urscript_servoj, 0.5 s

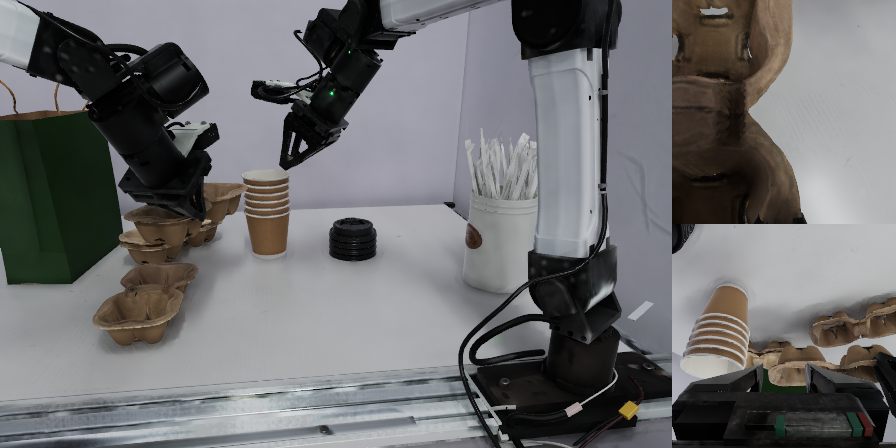R joints 33 99 90 -49 -19 -26, 337 -115 209, 24 54 -81, -91 42 1, 36. L joints -64 101 79 -36 -21 -32, 246 24 156, 54 -29 -79, -45 -89 2, 10. Camera -395 -84 339, 94 -13 -31, -13 -99 0
servoj([0.5740, 1.7244, 1.5711, -0.8551, -0.3246, -0.4566]) # right
rq_move(156) # right
servoj([-1.1255, 1.7632, 1.3864, -0.6291, -0.3676, -0.5662]) # left
rq_move(228) # left

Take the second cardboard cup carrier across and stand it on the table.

servoj([0.6314, 1.8349, 1.6713, -0.8248, -0.3141, -0.4430]) # right
rq_move(157) # right
servoj([-1.2808, 1.9101, 1.5923, -0.8033, -0.4981, -0.7827]) # left
rq_move(243) # left
